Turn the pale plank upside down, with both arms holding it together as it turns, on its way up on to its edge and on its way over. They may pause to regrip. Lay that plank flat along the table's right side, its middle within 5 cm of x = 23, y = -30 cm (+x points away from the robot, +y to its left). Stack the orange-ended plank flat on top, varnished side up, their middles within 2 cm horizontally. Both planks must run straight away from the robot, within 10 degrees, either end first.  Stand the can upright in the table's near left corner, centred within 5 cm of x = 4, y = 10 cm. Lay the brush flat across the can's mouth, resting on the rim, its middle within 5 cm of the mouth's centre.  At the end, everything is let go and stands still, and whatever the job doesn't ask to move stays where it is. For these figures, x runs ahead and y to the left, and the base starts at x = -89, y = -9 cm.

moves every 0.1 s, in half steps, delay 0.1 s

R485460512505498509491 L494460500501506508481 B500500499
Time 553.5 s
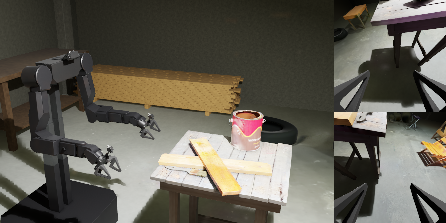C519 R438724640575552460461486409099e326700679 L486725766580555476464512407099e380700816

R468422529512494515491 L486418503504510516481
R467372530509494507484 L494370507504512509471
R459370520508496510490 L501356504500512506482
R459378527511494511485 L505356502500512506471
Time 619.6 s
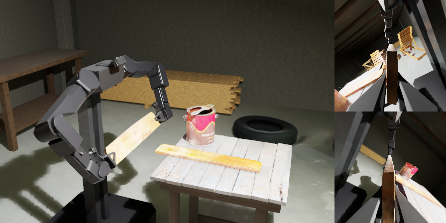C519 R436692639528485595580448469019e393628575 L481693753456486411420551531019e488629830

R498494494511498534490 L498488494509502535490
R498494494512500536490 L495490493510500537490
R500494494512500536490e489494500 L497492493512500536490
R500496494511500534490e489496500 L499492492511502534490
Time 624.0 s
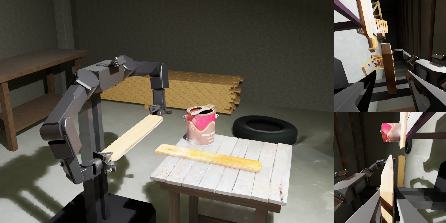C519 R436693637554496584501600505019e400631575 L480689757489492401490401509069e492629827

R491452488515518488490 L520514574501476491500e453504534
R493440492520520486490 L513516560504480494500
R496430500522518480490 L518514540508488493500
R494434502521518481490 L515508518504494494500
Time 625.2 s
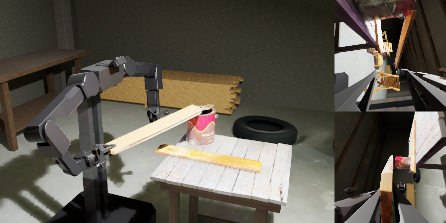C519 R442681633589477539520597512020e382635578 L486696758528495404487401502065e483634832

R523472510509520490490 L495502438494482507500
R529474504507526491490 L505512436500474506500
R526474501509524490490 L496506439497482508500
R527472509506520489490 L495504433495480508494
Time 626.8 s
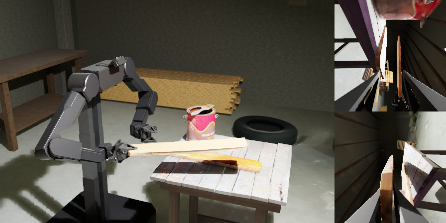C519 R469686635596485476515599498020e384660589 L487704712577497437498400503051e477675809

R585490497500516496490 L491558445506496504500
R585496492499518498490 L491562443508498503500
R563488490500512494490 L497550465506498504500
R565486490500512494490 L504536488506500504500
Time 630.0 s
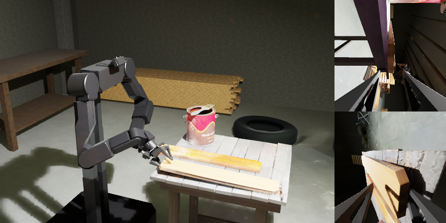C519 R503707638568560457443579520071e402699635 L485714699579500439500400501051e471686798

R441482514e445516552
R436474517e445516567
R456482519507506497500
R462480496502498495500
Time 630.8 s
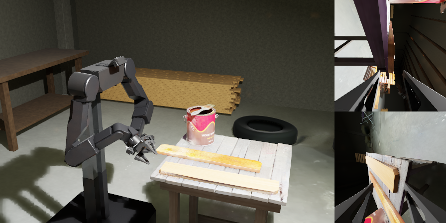C519 R485700637572556459445582517071e384699641 L485714699579500439500400501051e471686798

R472492427496496491500
R462498409490494495500
R462500414492494497500e434468463
R467498421493496494500e444476488
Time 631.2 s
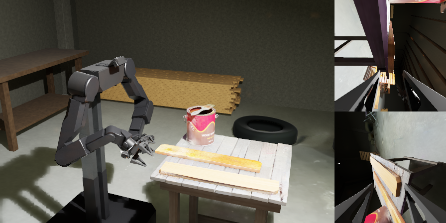C519 R481697626578550464451586514071e374695635 L485714699579500439500400501051e471686798

R478500444
R481506458497498499500
R484504453
R477510447494500502500e471484488
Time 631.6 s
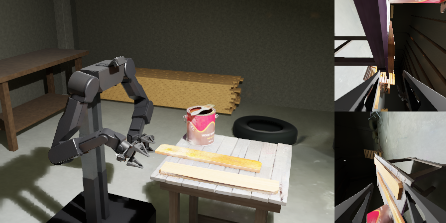C519 R478694618582545465456589511071e367692634 L485714699579500439500400501051e471686798

R483514457496498501500e479492502
R485518461
R488520468
R491516471499502503500
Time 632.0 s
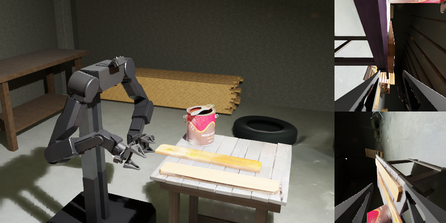C519 R475693612584543466457590509071e363690633 L485714699579500439500400501051e471686798

R491516471
R488520470499500503500
R488518470e487494499
R488522475498502507500e492498501
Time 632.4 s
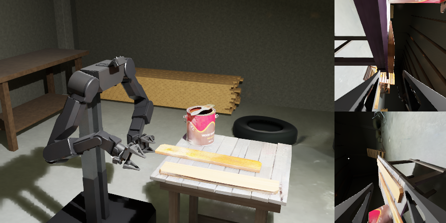C519 R475692610585541467460591508071e361689632 L485714699579500439500400501051e471686798

R493518477498504505500
R497518486
R497518486
R497520486
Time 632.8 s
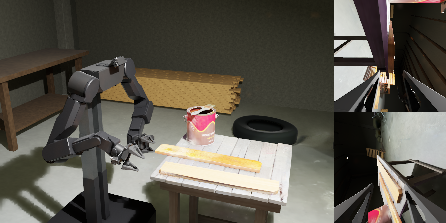C519 R474692609585541467459591507071e361689632 L485714699579500439500400501051e471686798

R497520486
R496514491
R498508494
R499504496
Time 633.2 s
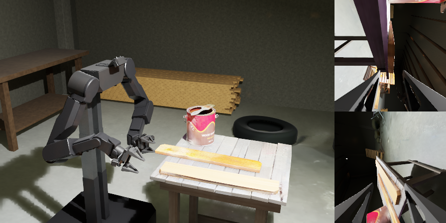C519 R474694608584542466458590508071e361689632 L485714699579500439500400501051e471686798

hold
hold
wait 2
L529500493500500500495
L558500488500498500495
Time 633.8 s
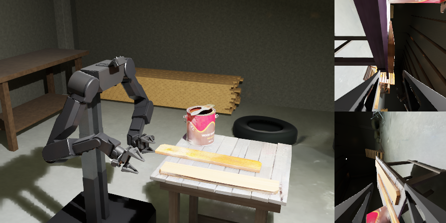C519 R473695607584543466457590508071e360689632 L485714699579501438501400501050e472686797

L552494490
L551484482497498493500
L542490475
L547492471
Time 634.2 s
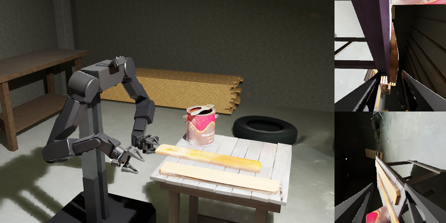C519 R473694607584543466457590508071e360689632 L493715698579502439502400499046e474685796

L544486465
L527486475e507504484
L515488483e500504494
L505492491
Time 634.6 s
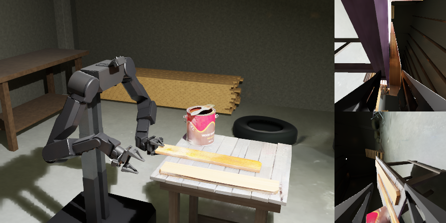C519 R473694607584543466457590508071e360689632 L499715694579501439501400500046e477685794

L501494491
L499496492498502501460
L499496492498502501460
L500494494499500498468
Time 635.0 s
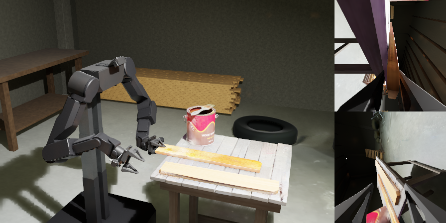C519 R473694607584543466457590508071e360689632 L500714694579500439500400500024e477685794

L498496494500500500484
L498498494500502500484
L499498498500502500484
L499474498498500494490
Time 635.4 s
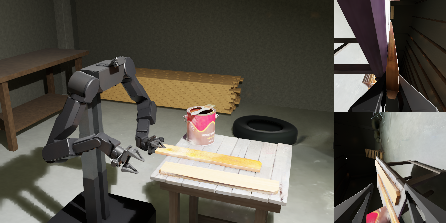C519 R473694607584543466457590508071e360689632 L500714693580500440500400500017e476686793

L500450500495500487490
L499426486490502487490
L501404470487502490490
L509386441486502492490
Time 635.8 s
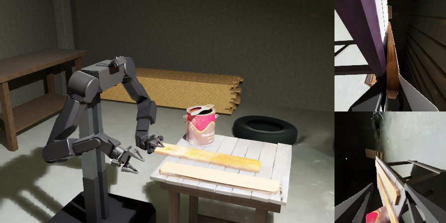C519 R473694607584543466457590508071e361689632 L498712693579500439496400496017e477686793

L514374415482502492490
L513386402478502493490e511522429
L511406408479500495490e501526426
L511436429486496497490
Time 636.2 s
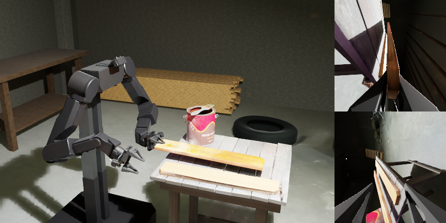C519 R474694607584543466457590508071e361689632 L499700679579498439495400497018e479688785

L512452431490498495490
L520460426492496495490
L523462422492496495490
L519462422490496497490
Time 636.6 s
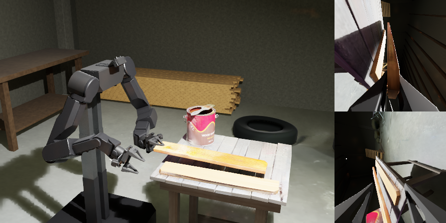C519 R474694607584543466457590508071e361689632 L499698666580498440496400498018e478692772

L520464424492496497490e495510422
L518464426492496497490e491508428
L518464452492496495490
L513466461492498495490
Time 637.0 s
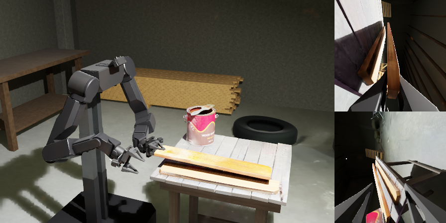C519 R474694607584543466457590508071e361689632 L500697652581499441498400499018e476694759

L519466465493498492490
L516460459491498493490
L513454463491498493490
L514456469491498493490
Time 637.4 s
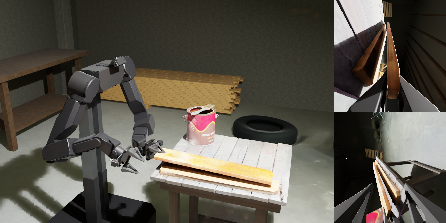C519 R474694607584543466457590508071e361689632 L500698647581500441498400498018e475694753

L514458475491498493490
L515460479491498493490
L513458478491498493490
L514456475491498493490
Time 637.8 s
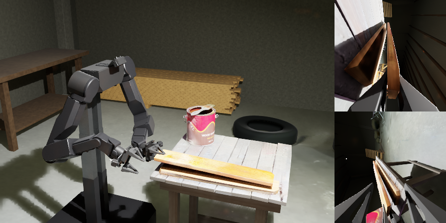C519 R474694607584543466457590508071e361689632 L500698643581500442498400497018e475694749

L512454476489500494490
L512454482489500494490
L513458490491500493490
L512458493491500493490
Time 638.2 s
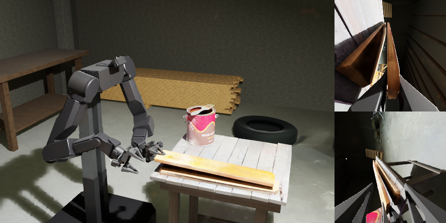C519 R474694607584543466457590508071e361689632 L501698641582500442498400498018e475694747

L512458493491500493490
L512458493491500493490
L512458493491500493490
L509462495492500495490
L502476495493500498490
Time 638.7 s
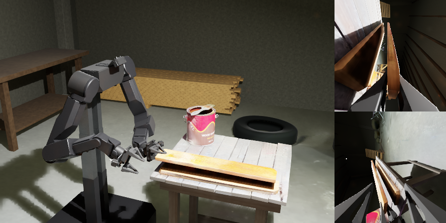C519 R474694607584543466457590508071e361689632 L502695641582497443496400499018e476693746

L494484496
L494490496
L495492498
L498498501
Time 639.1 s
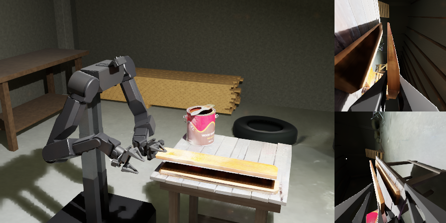C519 R474694607584543466457590508071e361689632 L502693640582496443496400502018e476693746

hold
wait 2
L503514501503500507490
L506526500505498513490
L511536502507496517490
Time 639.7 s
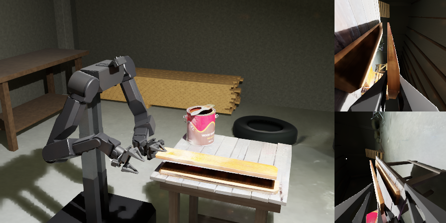C519 R474694607584543466457590508071e361689632 L503693640582498443498400501018e476693745

L511540502507498517490
L505538502507498512490
L501532504507498506490
L503524503508498510514
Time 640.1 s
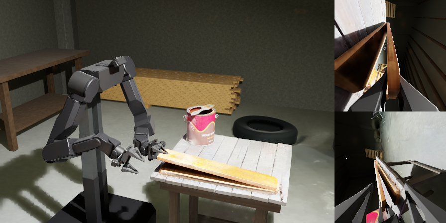C519 R474694607584543466457590508071e361689632 L504696640582504443505400500018e476693745

L504522505510498515500
L504516505509498518523
L505510502507498517512
L504512500508500520524e476512499
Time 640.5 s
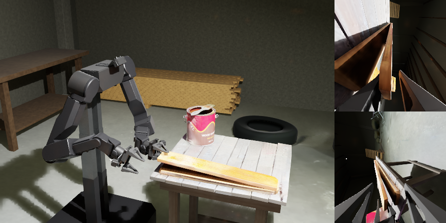C519 R474694607584543466457590508071e361689632 L505696639582512443512401496037e476693745

L506512500511500522518e468514495
L505524507510496531519
L497546508514498535510
L493550509515500533509
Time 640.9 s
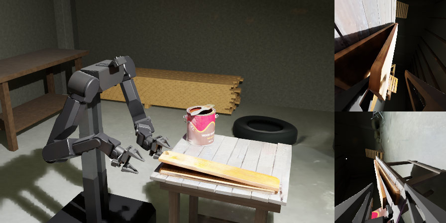C519 R474694607584543466457590508071e361689632 L507694638579525444525404492064e473694742

L486546508513500534500e435524489
L466538513509500524500e415532492
L445536519502496523500
L431536522507502512500
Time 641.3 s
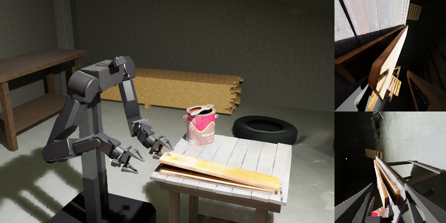C519 R474694607584543466457590508071e361689632 L506696640575539447540409488071e464697740

L430532525505504509500
L418520526505506507500e423524522
L414516532507504506500e416522520
L429528521506502515500
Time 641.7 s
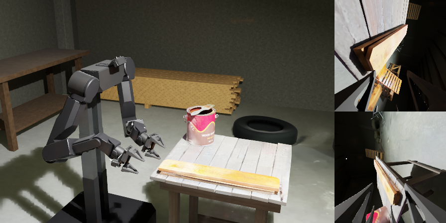C519 R474694607584543466457590508071e361689632 L496694644575539447539409488071e456700742

L443520531506504509500
L446516543507504506500
L441520547507504506500
L456532547510504505500
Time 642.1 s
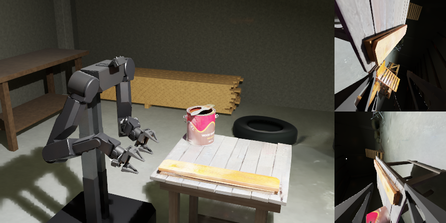C519 R474694607584543466457590508071e361689632 L488690649575539446540409491071e448702745

L467534543510506505500
L473534541510504503500
L473538536510504505500
L472540528511506506500
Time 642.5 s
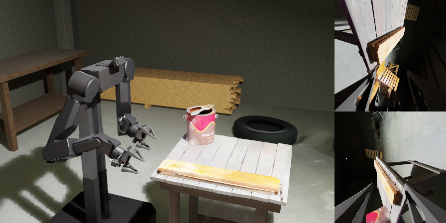C519 R474694607584543466457590508071e361689632 L485687656576537446538408491071e446703751

L475540525509504507500e473504530
L476540522509504507500e472504528
L475544523512504508500
L479540523511504506500
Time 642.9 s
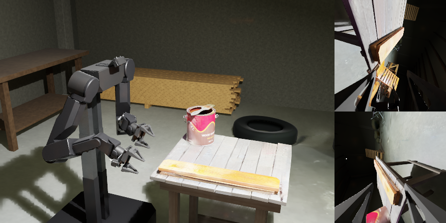C519 R474694607584543466457590508071e361689632 L483686659576536446538408492071e444703754

L481542522511504506500
L481546516511504506500
L480546510511504506500
L480546508512504508500
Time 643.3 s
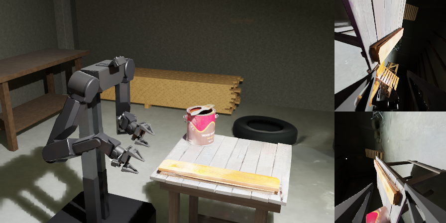C519 R474694607584543466457590508071e361689632 L483686661576535445537407492071e444703756

L481546507512504508500
L481546507512504508500
L481546507512504508500
L487538505509502507500
L493528503506502504500
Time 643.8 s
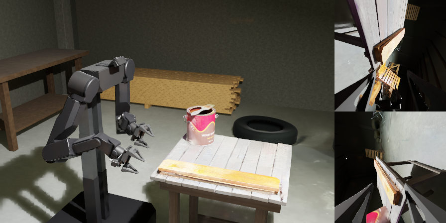C519 R474694607584543466457590508071e361689632 L482688662575538446538408489071e443704757

L496520500
L498514501
L497508499
hold
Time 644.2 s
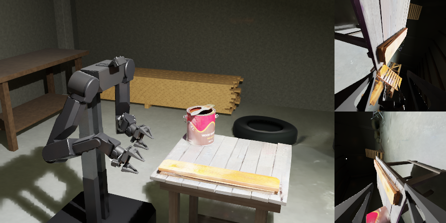C519 R474694607584543466457590508071e361689632 L482691662574540446539409487071e443704758

hold
hold
hold
hold
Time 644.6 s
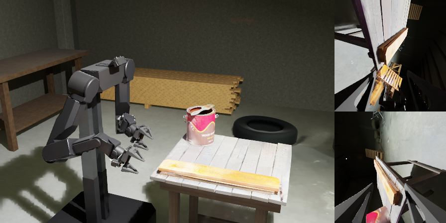C519 R474694607584543466457590508071e361689632 L481691662574540446540409487071e442704758

hold
hold
hold
hold
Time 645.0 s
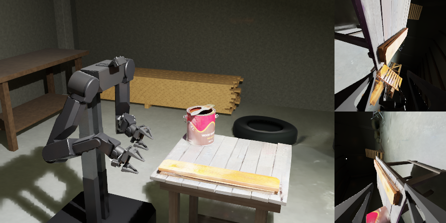C519 R474694607584543466457590508071e361689632 L481692662574540446540409487071e442704758

hold
hold
hold
hold
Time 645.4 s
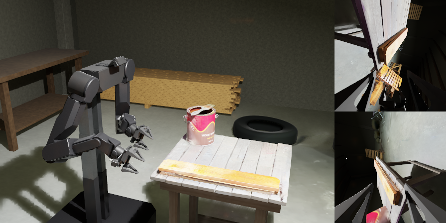C519 R474694607584543466457590508071e361689632 L481692662574540446540409487071e442704758

hold
hold
hold
hold
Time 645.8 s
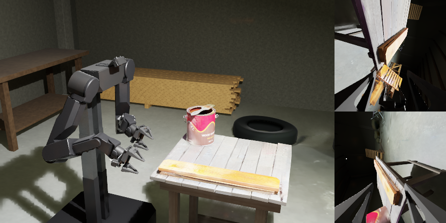C519 R474694607584543466457590508071e361689632 L481692662574540446540409487071e442704758

done
